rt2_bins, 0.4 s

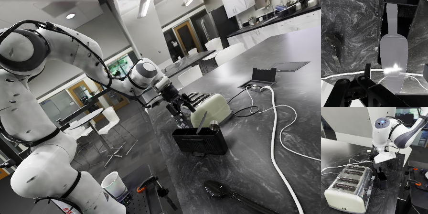R 506 104 201, 14 -43 -89, 80 57 -16, 80. Camera 326 -534 512, 12 95 -30, 84 -26 -48

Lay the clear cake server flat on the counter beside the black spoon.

0 128 128 128 128 129 128 24
